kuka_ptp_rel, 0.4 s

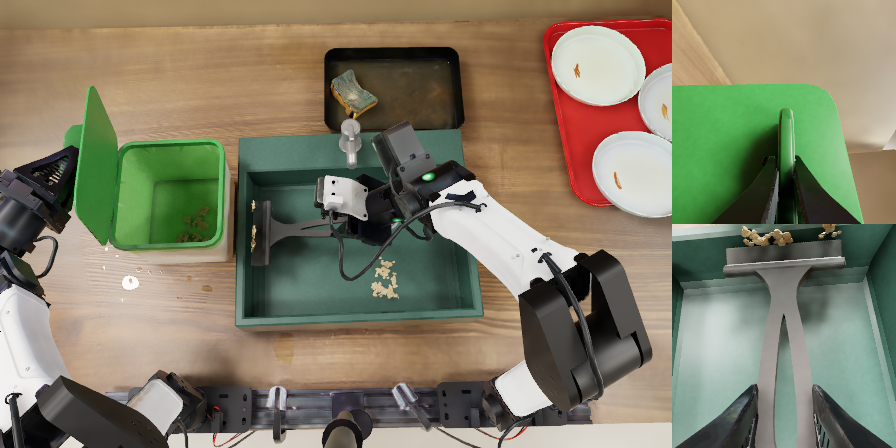R joints 27 98 62 -32 -36 -52, 282 6 111, -1 66 -76, 100 -4 -5, 31. L joints 46 75 45 6 72 -56, 329 360 285, 88 -46 -11, 2 -20 98, 9. Camera 30 4 900, 31 1 -95, -2 -100 -1

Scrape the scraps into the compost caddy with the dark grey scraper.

R: PTP_REL {A1 -0.60, A2 3.65, A3 17.65, A4 -10.90, A5 -1.28, A6 2.42}
R: GRIP(0.0)
L: GRIP(0.0)
